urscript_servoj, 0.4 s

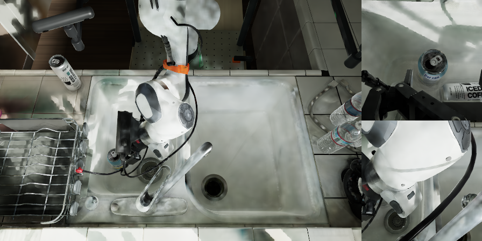R joints -15 4 5 -140 -65 135 -53, 474 -201 -5, 6 -65 -75, -100 -9 -1, 88. Camera 736 23 839, -41 -2 -91, -5 100 0
servoj([-0.2563, 0.0739, 0.0850, -2.4397, -1.1386, 2.3519, -0.9173])
rq_move(0)

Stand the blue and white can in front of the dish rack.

servoj([-0.2668, 0.1555, 0.0710, -2.3855, -1.1379, 2.3646, -0.9068])
